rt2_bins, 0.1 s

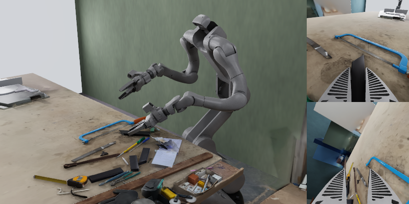R 533 -56 213, 85 43 -29, -3 -52 -86, 66. L 517 97 22, 75 -36 -56, -42 -91 1, 41. Camera 974 1751 835, -32 -88 -34, -94 34 0

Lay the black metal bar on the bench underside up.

0 128 128 128 128 128 128 113 128 128 128 128 128 128 255
